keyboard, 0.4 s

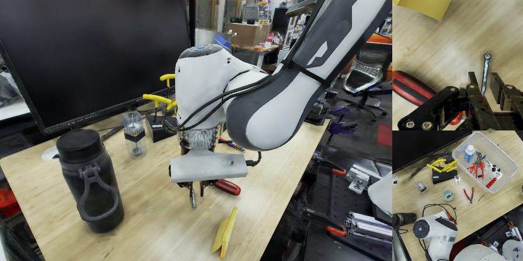R 19 401 323, 3 100 -1, -99 3 -10, 23. Camera 434, 3 55 83, 100 -5 0

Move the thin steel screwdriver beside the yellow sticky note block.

> f6
